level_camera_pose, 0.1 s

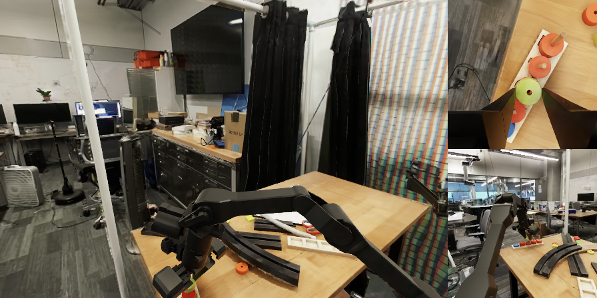R -92 459 449, -24 95 19, 63 0 78, 33. Camera 519, 0 24 97, 100 1 0
R477615362476595519563500578033

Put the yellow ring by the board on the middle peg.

R477616362476595519562500578026
